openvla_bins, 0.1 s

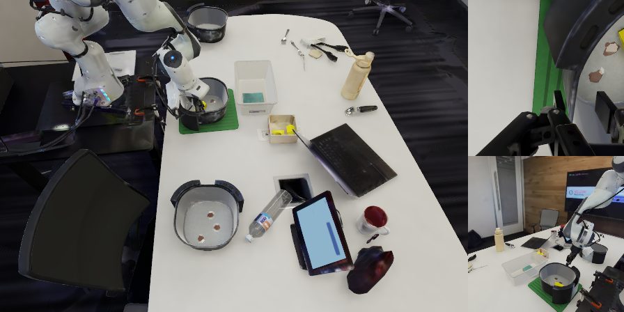R -146 -214 1316, 20 38 90, -20 -89 42, 36. Camera 1120, 0 -55 -83

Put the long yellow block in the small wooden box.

126 119 131 122 120 119 118
